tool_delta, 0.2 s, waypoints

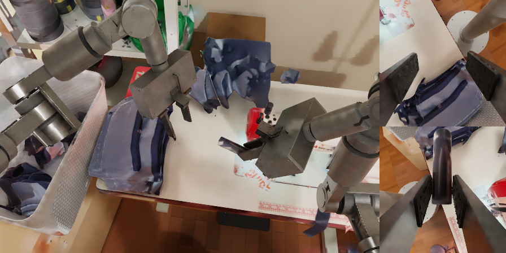R 135 637 323, -52 83 19, 50 11 86, 23. L -28 672 418, 22 93 -29, -62 -10 -78, 58. Camera 930, 0 85 52, 100 0 0

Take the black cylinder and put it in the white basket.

R497500499500500499477 L590487515503507491499
